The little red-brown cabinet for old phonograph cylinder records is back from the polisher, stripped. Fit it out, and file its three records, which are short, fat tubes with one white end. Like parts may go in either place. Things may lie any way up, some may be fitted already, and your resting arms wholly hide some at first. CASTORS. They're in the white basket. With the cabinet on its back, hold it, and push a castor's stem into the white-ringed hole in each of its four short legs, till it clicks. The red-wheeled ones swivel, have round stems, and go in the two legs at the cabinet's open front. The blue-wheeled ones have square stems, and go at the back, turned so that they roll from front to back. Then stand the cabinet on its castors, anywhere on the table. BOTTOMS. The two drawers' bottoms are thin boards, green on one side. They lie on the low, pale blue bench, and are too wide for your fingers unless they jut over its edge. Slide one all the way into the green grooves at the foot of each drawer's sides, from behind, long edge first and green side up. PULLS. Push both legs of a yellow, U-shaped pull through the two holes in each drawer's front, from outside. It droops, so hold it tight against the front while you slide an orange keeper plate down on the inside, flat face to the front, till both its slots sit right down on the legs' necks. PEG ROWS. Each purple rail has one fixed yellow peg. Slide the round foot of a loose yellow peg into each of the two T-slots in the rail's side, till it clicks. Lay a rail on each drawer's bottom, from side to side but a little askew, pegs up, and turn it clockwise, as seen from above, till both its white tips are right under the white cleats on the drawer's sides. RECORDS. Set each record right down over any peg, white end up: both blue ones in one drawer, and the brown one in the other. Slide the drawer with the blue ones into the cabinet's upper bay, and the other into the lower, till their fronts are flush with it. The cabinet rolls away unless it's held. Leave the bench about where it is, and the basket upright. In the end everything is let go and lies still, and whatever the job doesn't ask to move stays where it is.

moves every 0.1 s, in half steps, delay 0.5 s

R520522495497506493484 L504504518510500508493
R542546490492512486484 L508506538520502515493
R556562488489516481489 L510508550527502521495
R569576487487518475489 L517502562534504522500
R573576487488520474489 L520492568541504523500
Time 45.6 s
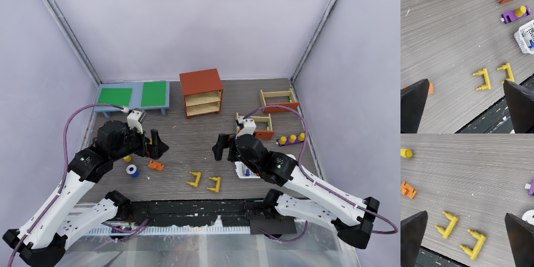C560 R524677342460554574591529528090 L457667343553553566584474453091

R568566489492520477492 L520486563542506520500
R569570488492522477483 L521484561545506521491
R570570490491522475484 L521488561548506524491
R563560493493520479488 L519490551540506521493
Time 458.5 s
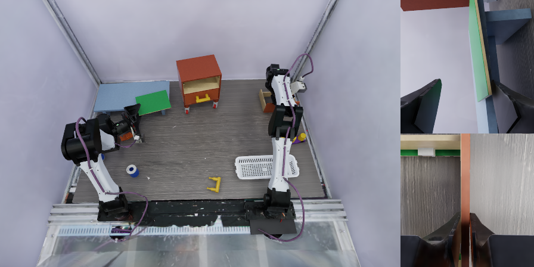C560 R603716419564577504510497401008 L426704403576506565489599503061

L470498478502496499500
L461488482505492502500
L476480487507476501500
L495470489510464502500
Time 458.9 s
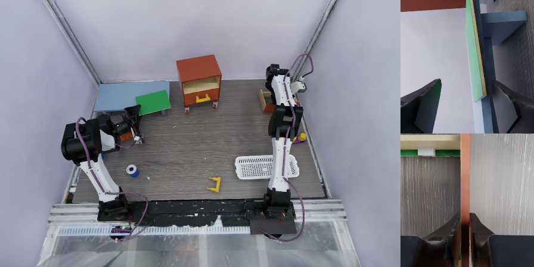C560 R603716419564577504510497401008 L426706402576507564490599501062

L507466492512450501500
L510458502514442502500
L507460506513436501500
L500464504513430499500
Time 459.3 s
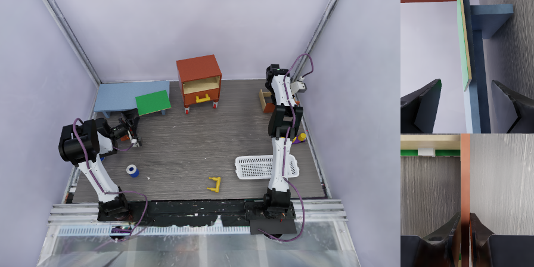C560 R603716419564577504510497401008 L421709398574509567491600497062

L496470502510426498500
L496474500510424498500
L495470502510422498500
L492464506512420497500
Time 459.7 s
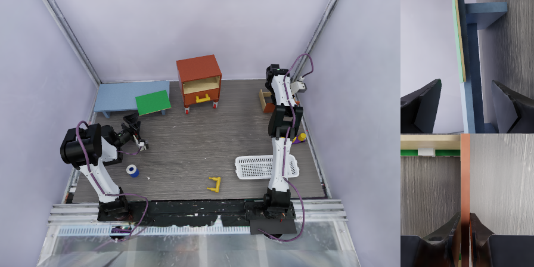C560 R603716419564577504510497401008 L425710394561511579490599494062

L494464507512424497500
L498464510511426495500
L504464518511430495500
L511468519509434496500
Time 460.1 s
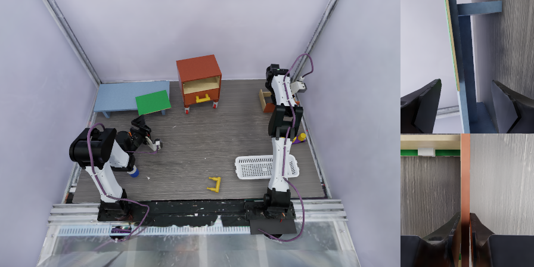C560 R603716419564577504510497401008 L432712392538516591488599488062

L514478516509436496500
L512490512506440495500
L505496506505450496500
L502492504506460495500
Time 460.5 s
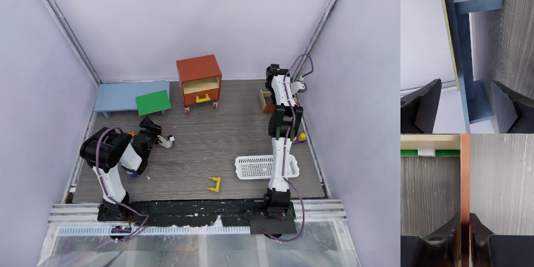C560 R603716419564577504510497401008 L437711392512516598488598485062

L503486503508468494500
L510484507508474494500
L519486507507478492500
L519484509507480492500
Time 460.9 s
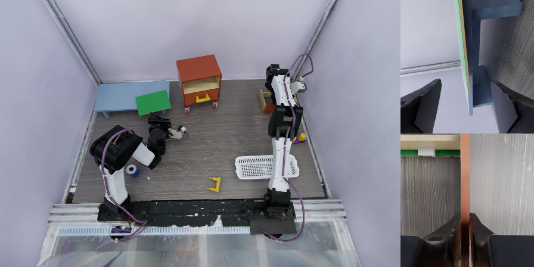C560 R603716419564577504510497401008 L443708396490513599491599486062

L519486509507482492500
L519488507508482494500
L515492504508486494500
L512492501508488494500
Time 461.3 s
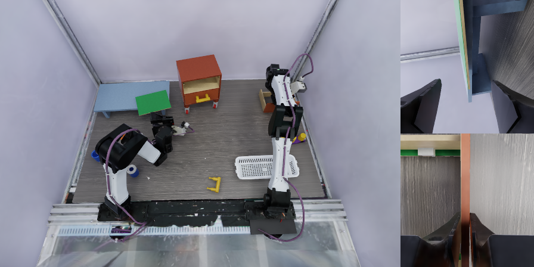C560 R603716419564577504510497401008 L444708397477513597492599485062

L509492500507492492500
L510488502507492492500
L511488504507494492500
L511486504507494492500
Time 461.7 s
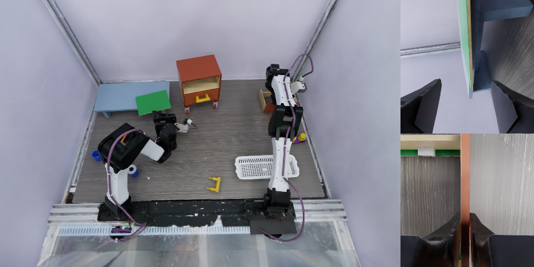C560 R603716419564577504510497401008 L446707398472512595493599485062

L511488504507496492500
L505494502505496496500
L502500499
hold
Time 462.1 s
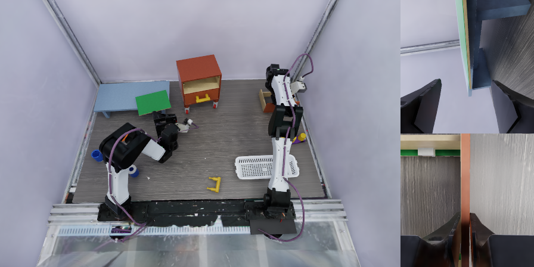C560 R603716419564577504510497401008 L446707398470513595493599485062

hold
hold
hold
hold
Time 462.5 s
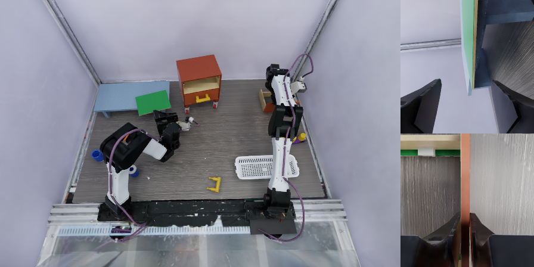C560 R603716419564577504510497401008 L447706398469511594496599487062

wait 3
L496498515
L491498528500504500500
L487500539
L483504545
L483506534
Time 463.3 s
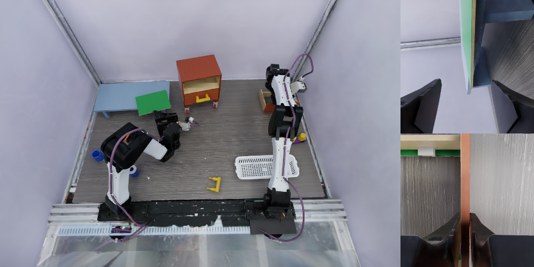C560 R603716419564577504510497401008 L447706398468511594496599488062

L485506531497502503500
L486504528496502506500
L485504529496502506500
L484506523496502506500
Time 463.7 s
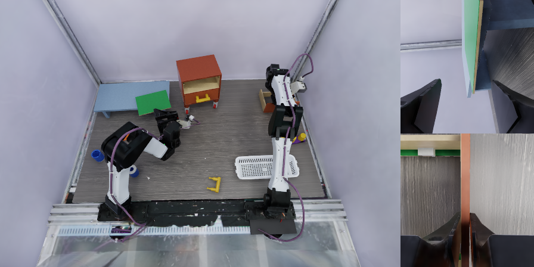C560 R603716419564577504510497401008 L447705401469510594498599489062

L485508520495502504500
L487506519
L487504524
L482504523497500503500
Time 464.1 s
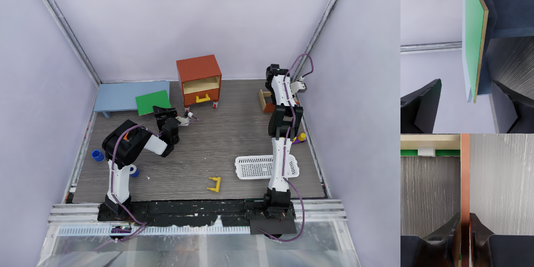C560 R603716419564577504510497401008 L446705405469509594498599490062

L483508521495500504500
L486512513494500505500
L489510509494502505500
L490510507494502505500
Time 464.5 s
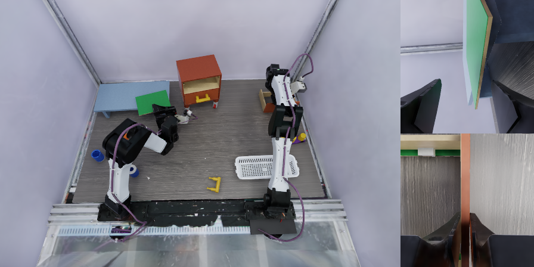C560 R603716419564577504510497401008 L445705408469509595498599490062

L490510507494502505500
L490510507494500505500
L491508504494500505500
L495508502495500504500
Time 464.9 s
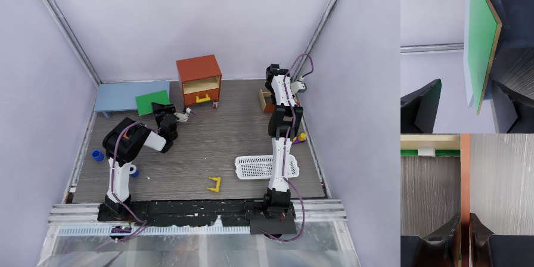C560 R603716419564577504510497401008 L444705410468508594499600491062

L498506501
hold
hold
hold
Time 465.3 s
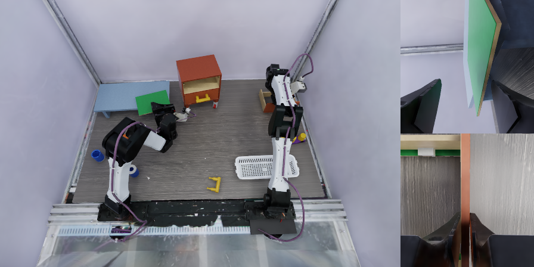C560 R603716419564577504510497401008 L443705410468509594498599490062

hold
hold
L500498500502500499460
L500498500502500499460
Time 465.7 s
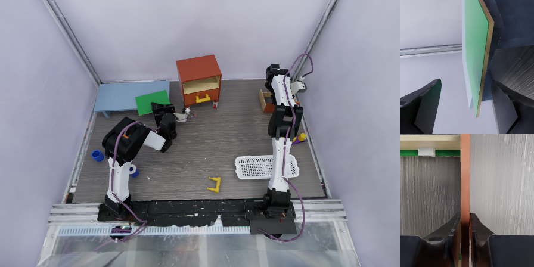C560 R603716419564577504510497401008 L443706411468510594497599488062

L500500500500500500460
L500498500502500499477
L500496500502500499481
L500496500502500499495
hold
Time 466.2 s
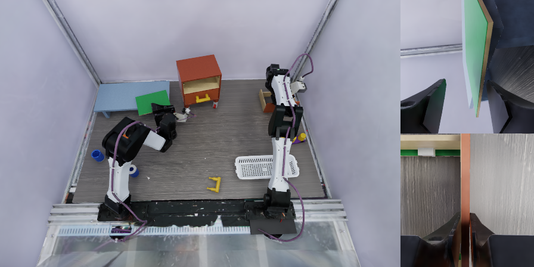C560 R603716419564577504510497401008 L443706411468511594496599488037

hold
hold
R501486502506500499493 L504474485498502501497
R500472504512500501493 L507450468497504503497
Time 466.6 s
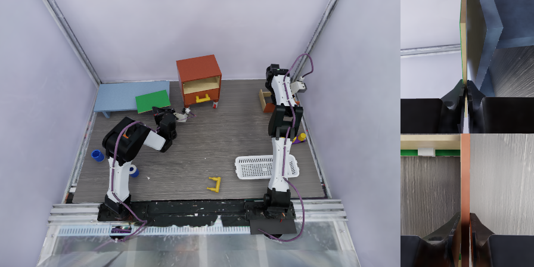C560 R603716419564577504510497401008 L443706411468510594496599488004

R499460503513500501493 L516430449498516501497
R500446504516502502493 L525412434504528498497
R500448504516502502493 L526430446505526498497
R490430502519500503493 L535452451505532498497
R480414500522500501493 L537476450501536502497
R468388501528496503493 L537488437499544503497
R459366507534494502493 L540470434504546498497
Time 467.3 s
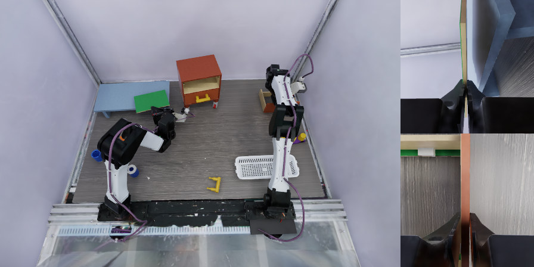C560 R603716419564577505510498401008 L442701407470511595496599487004

R444360508536478501493 L544456436506548495497
R432366509533464500493 L544456436508548494497
R427384509529450500493 L545466434506548495497
R431396522528442498493 L545476434504548498497
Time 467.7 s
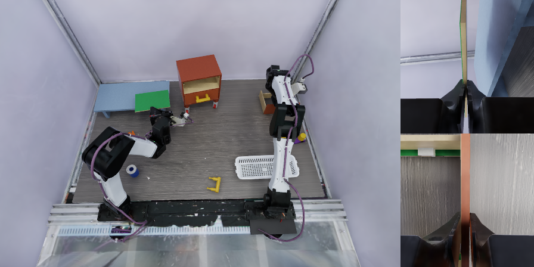C560 R603715416564577504510497401008 L445695400483511598494599488004

R437412520523438498493 L545484436500548500497
R438422513519436498493 L545488436500548500497
R435422507517434499493 L546490437500548500497
R434418504517434499493 L547496439499548503497
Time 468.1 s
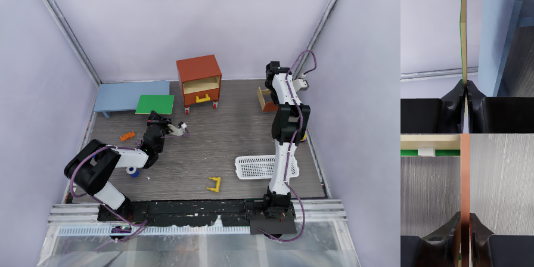C560 R597703412563576513519502402008 L448690391503509600494599491004

R432416505517434499493 L549496443501550502497
R429416504520434500493 L550496446500550500497
R428420502518434501493 L551496448502550499497
R428424500516434502493 L547496454502548499497
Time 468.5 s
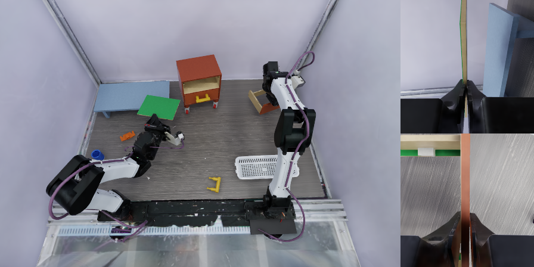C560 R590697408557577529544501410008 L451686382522506597494600495004

R428424500516434502493 L546498457504548498497
R427426498516434502493 L547500459504548500497
R425428494516434502493 L550502460504548500497
R424428493517434503493 L551496462505548498497
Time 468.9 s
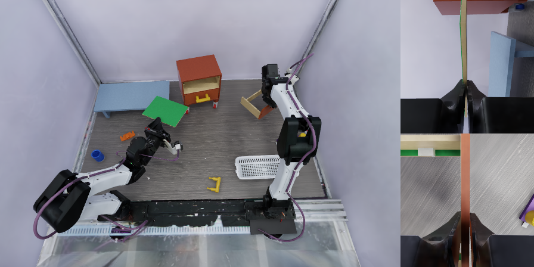C560 R584692404548578541567498426008 L457682375543504590495600498004

R425428494518434505493 L552492463507548497497
R423428495518434505493 L551490468509548496497
R424428493518434505493 L553490472509546496497
R422432487515432504493 L554484473511546495497
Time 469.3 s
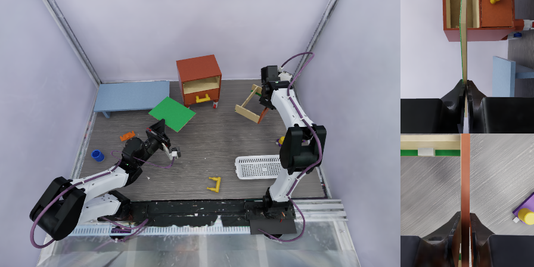C560 R577688400535579550585495447008 L462681370560502580495600501004

R420436479513432505493 L555476475515546493497
R421438476511432504493 L554468478516546493497
R423438476511436506493 L552466485516544493497
R426438477511438506493 L547468487515542493497
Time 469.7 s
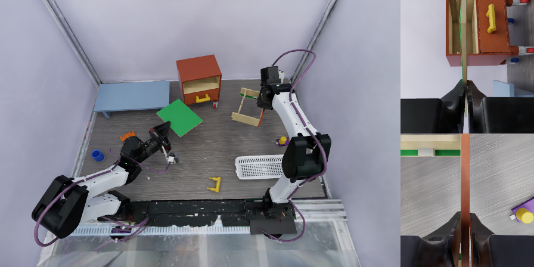C560 R570683396520580556596495472008 L468682367575501566496600502004

R433434484514446507493 L553474491513536494497
R439428492518454510493 L555480495509530496497
R445424501520460511493 L555484495509524496497
R455428507523470512493 L541482493507518497497
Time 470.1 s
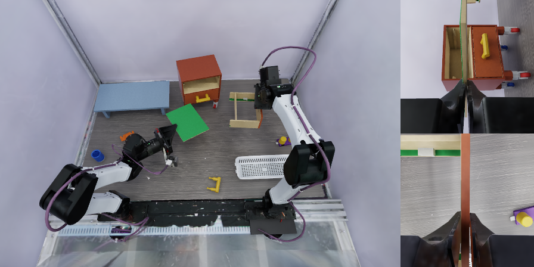C560 R562680393505582558600495499008 L474684365586501551497600502004

R460430509525478511493 L537484490507514497497
R464434512525482511493 L533484491507510497497
R465432514525484513493 L535486495505508498497
R467432515525486513493 L533490496504506498497
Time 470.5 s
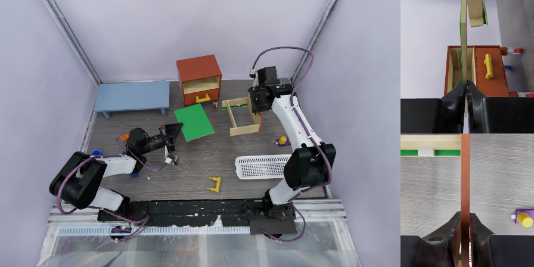C560 R557679389494585553598494520008 L480684366592499538499600504004

R467432515525486513493 L529488500
R467430515525488513493 L527490501
R465428516525486513493 L528492503
R465430516525488513493 L521492502
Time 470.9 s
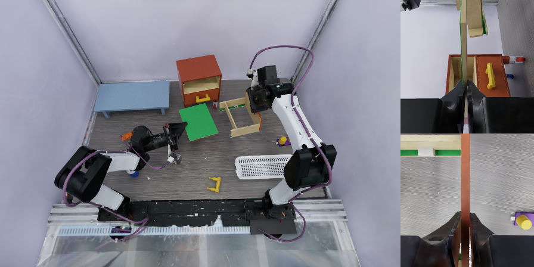C560 R555677388491585553596494526008 L484684366594498533500600505004

R468432517525488513493 L516488502
R470436516524488513493 L511486500505498498497
R470436516524488513493 L511484500505500498497
R470436516524490513493 L510486498
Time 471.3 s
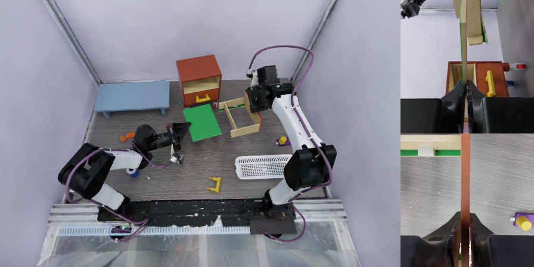C560 R555677388490584553596494528008 L487684366595498531500600505004

R473442514523492512493 L510484498
R480456514519494509493 L508488499
R488476512511496506493 L505492498
R497496512 L502494499
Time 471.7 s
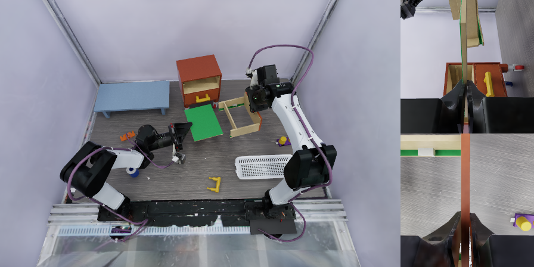C560 R554676388489584553596495529008 L488684367595499531500600505004

R500508509
R502512505
R504512505
R503512503
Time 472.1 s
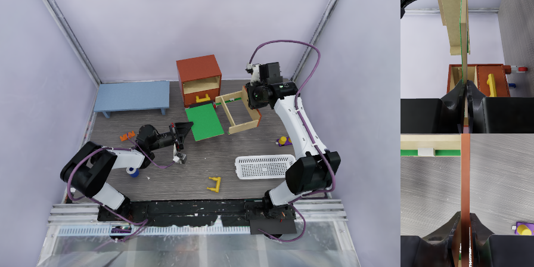C560 R551668389483578560595496532008 L489683367595498531500600506004

R503514503
R503512503
R504508500
R504504498
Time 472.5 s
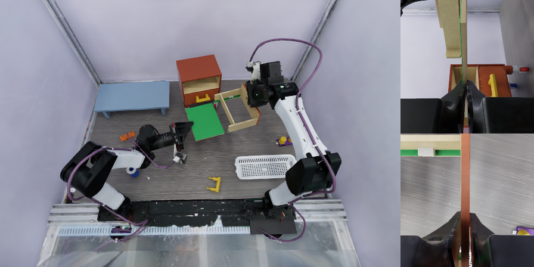C560 R551667390481576562594497533008 L489683367595497531501600507004

R504502498
R504502498
R504500498
hold
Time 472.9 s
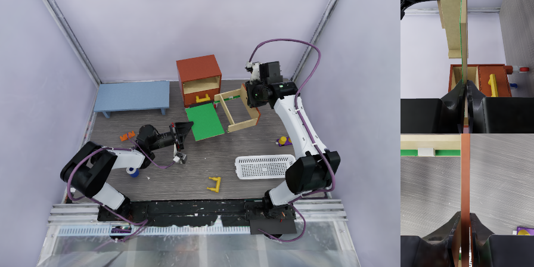C560 R550668390481577561594497533008 L489683367595497531501600507004

hold
L503500501
L504500505
L507500506
L507502506498498501497
L509506505
L508508503496500502497
L506510504
L503514503
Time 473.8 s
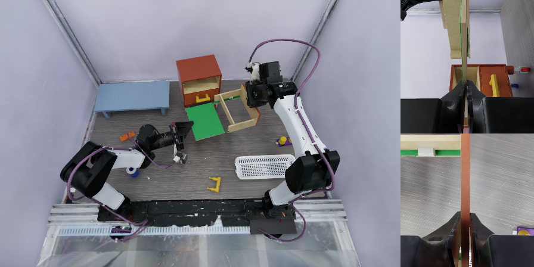C560 R550669390481577561594497533008 L490682367595497531501600508004

L502518504
L501518502495500502497
L501518502495500502497
L502518504495498502497
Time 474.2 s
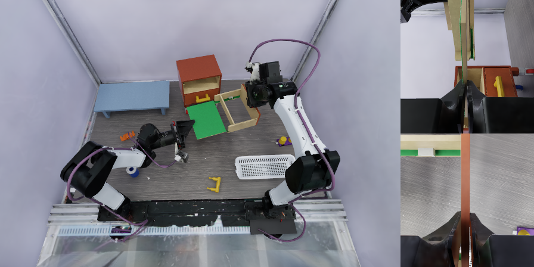C560 R550669390481577561594497533008 L491680367595495531502600509004

L501518502
L501516502
L500510500
L500506500
L499504498
L499504498
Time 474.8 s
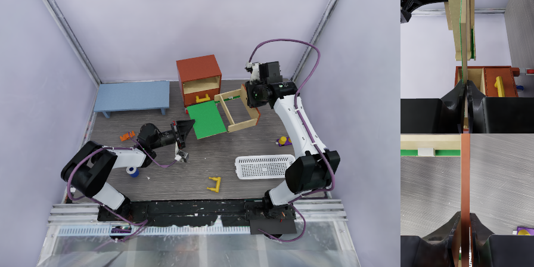C560 R550669390481577561594497533008 L491681367595496531502600509004

L499504498
hold
L499504498
hold
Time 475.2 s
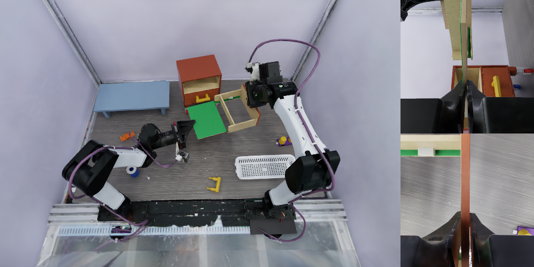C560 R550669390481577560594497533008 L491682368595496532501600508004

hold
hold
hold
hold
L498506496
L500508496
L500508496
L500506496
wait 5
L500496500
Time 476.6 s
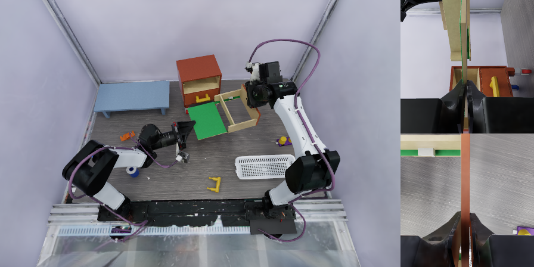C560 R550669390481577560594497533008 L492682367595497531501600507004

L500496500
L500496500
hold
L501498502
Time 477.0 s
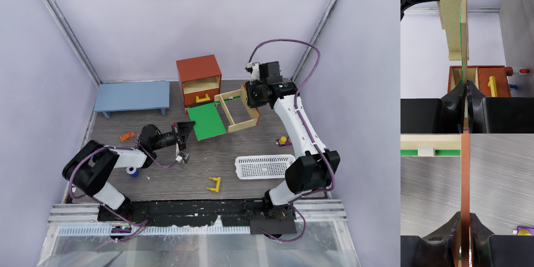C560 R550669390481577560594497533008 L491683367595497532500600507004

L502498504
L504498505
L505498506
L507494506
L510492507
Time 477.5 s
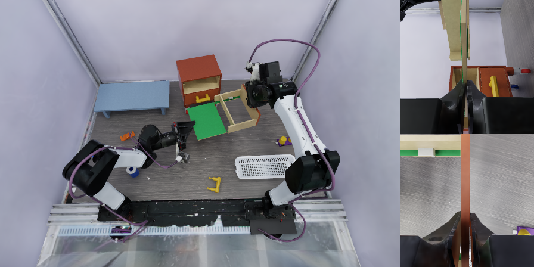C560 R550669390481577560594497533008 L491683367595497532501600507004

L511488506
L512488508
L509486509
L507482510
L505480511
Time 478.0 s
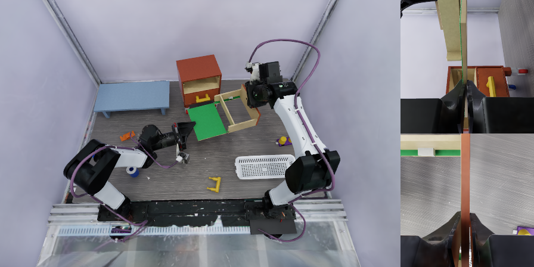C560 R550669390481577560594497533008 L492684367595498532500600506004

L504478509
L504478509
L506480508
L503484507
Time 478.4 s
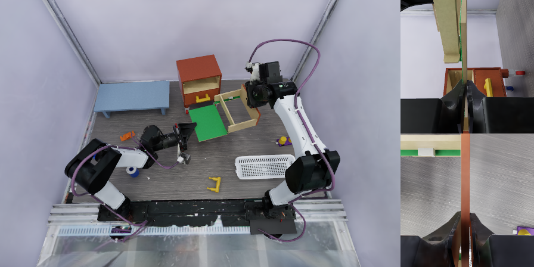C560 R550669390481577560594497533008 L493685367595499531500600505004

L502486505
L502486504
L501486502
L501486502
L501488502
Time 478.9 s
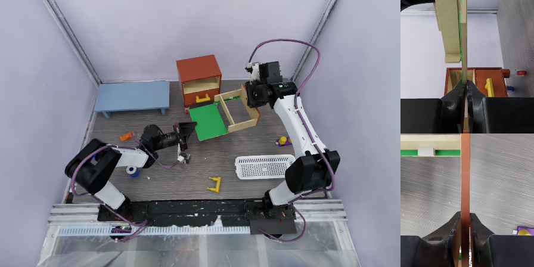C560 R550669390481577561594497533008 L493684367595498532500600505004

L501488502
L500488500
L500490500
L500490500
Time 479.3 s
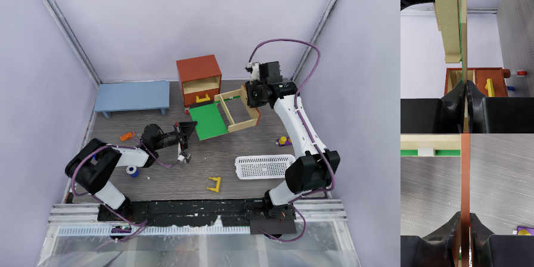C560 R550668390481577561594497533008 L493684368595498532500600505004

L500490500
L500490500
L500490500
L500490500
L500490500
L500490500
L500490500
L500490500
L500492500
L500492500
L500492500
L500494500
R500504500 L500494500
R499504498 L500494500
R502504499 L500494500
R499504498 L500494500
R502504499 L500494500
R499504498 L500496500
R502504499 L500496500
R501504497 L500496500
R502504499 L500496500
R501504497 L500496500
R502504499
R501504497
R502504499 L490498498
R499504498 L482500495
R501504497 L479502492
R499504498 L481502491
R502504499 L477502488
R502504499 L475502487
R504504498 L472498486
R504506498 L470496487500502500497
R508506499 L474500490
R508506499499500494493 L476504491500500500496
R511508500499502494493 L481510491
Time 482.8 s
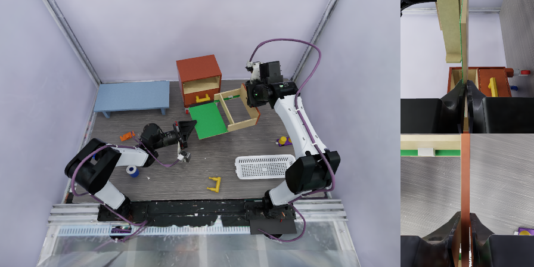C560 R550668390480577561595498533008 L493683368595497532501600507004

R510508498498502495493 L483512492
R508508499498502495493 L483510492
R508506499498502495493 L483510492
R507506497 L483510492
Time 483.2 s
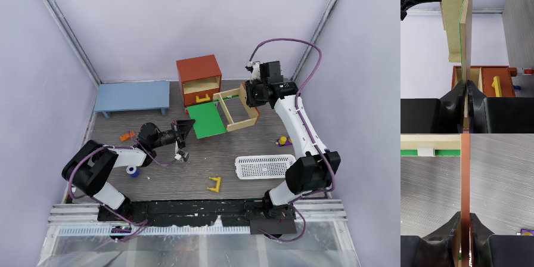C560 R549668390478576561594500533008 L491681368595496531502600507005

R496498500 L490528493494498505497
R482484513505498511493 L500570496475500513497
R479480516508498514493 L505586502468502517497
R479480516508498514493 L507578506470502516497
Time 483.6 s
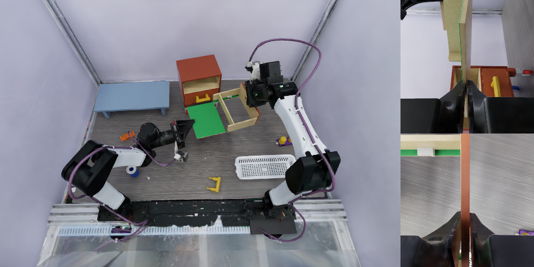C560 R550668390480577561594497534008 L490680368595494531503600508004

R481480515509498511493 L507568506472502515497
R482480515509498509493 L504554505476500511497
R488482512508500507493 L503536501484500507497
R493486508504500505493 L502522499489500505497
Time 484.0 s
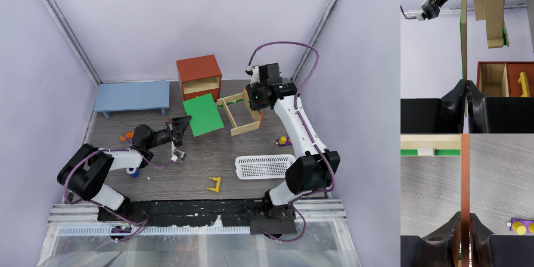C560 R553671388486580558594493532008 L488673367594486531508598521004

R495490504 L502514499493500503497
R498496501 L502508499
hold
R501504497
